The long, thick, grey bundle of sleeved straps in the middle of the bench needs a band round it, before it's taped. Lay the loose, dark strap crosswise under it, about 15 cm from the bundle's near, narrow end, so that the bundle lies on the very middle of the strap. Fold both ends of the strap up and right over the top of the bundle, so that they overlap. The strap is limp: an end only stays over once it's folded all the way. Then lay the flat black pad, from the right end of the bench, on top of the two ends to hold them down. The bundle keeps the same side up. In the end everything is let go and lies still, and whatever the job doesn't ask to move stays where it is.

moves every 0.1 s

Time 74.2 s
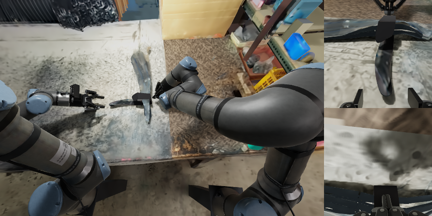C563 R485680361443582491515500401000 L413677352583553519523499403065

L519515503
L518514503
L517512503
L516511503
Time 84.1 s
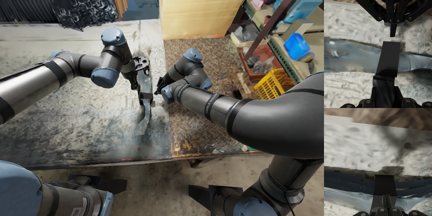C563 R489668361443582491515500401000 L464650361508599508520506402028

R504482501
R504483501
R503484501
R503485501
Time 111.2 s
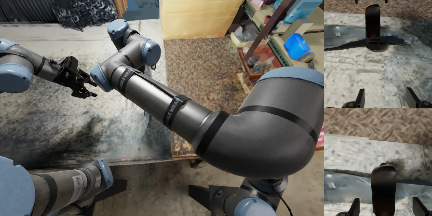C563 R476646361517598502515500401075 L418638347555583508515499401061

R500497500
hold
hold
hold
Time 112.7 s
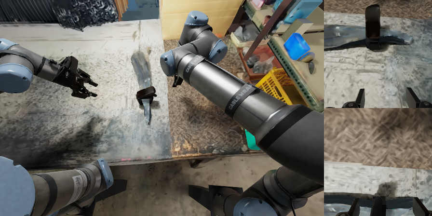C563 R515645365476597490514494401075 L418638347555583508515499401061

R570488492504500525500
R549491493504500518500
R530494495503500511500
R516497497502500506500
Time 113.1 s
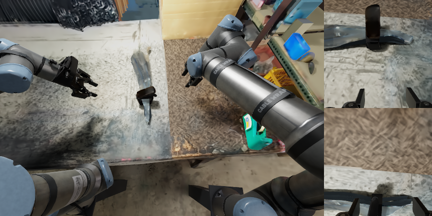C563 R529642363460591493515499401075 L418638347555583508515499401061

R508499498501500503500
R503500499
hold
hold
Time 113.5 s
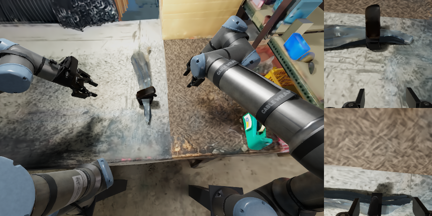C563 R530642363458591494515500401075 L418638347555583508515499401061

hold
hold
hold
hold
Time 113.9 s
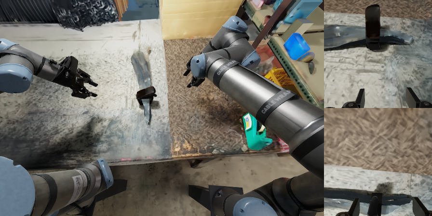C563 R530642363458591494515500401075 L418638347555583508515499401061

hold
hold
hold
hold
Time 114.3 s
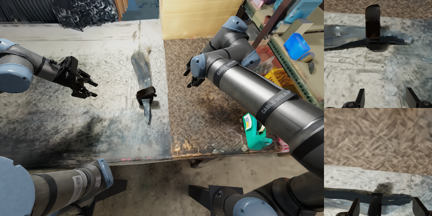C563 R530642363458591494515500401075 L418638347555583508515499401061

hold
hold
hold
hold
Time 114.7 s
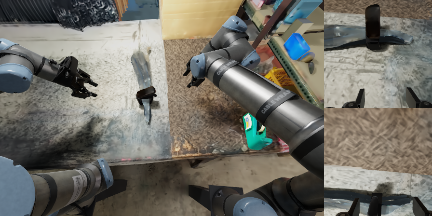C563 R530642363458591494515500401075 L418638347555583508515499401061

done
